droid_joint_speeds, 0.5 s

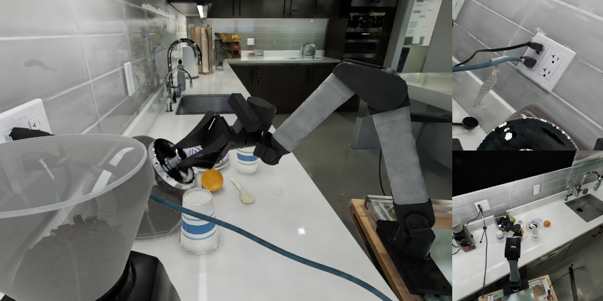R joints -18 114 60 70 -61 -17, 513 -12 170, 71 69 14, 55 -66 52, 37. Camera 342 484 420, 13 -90 -42, -99 -14 0

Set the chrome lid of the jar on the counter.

[-0.08, -0.09, -0.02, 0.41, -0.19, 0.40, 1.00]
